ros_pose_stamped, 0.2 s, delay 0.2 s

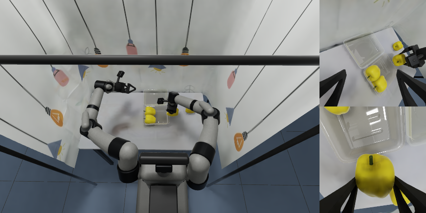R 484 -57 119, 1 2 -100, 98 -18 0, 60. L 572 238 256, 37 -71 -60, -49 -70 52, 88. Camera -157 3 1252, 51 2 -86, 3 -100 -1
right_pose: {position: {x: 0.4837, y: -0.0572, z: 0.1191}, orientation: {x: -0.768, y: -0.641, z: -0.011, w: 0.006}}
right_gripper: {position: 0.0599}
left_pose: {position: {x: 0.5723, y: 0.2381, z: 0.2562}, orientation: {x: 0.879, y: -0.168, z: 0.278, w: 0.348}}
left_gripper: {position: 0.0884}

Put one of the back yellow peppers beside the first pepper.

right_pose: {position: {x: 0.4725, y: -0.1223, z: 0.1231}, orientation: {x: -0.703, y: -0.711, z: -0.006, w: -0.004}}
right_gripper: {position: 0.0192}
left_pose: {position: {x: 0.5724, y: 0.2382, z: 0.2564}, orientation: {x: 0.879, y: -0.168, z: 0.278, w: 0.348}}
left_gripper: {position: 0.0896}
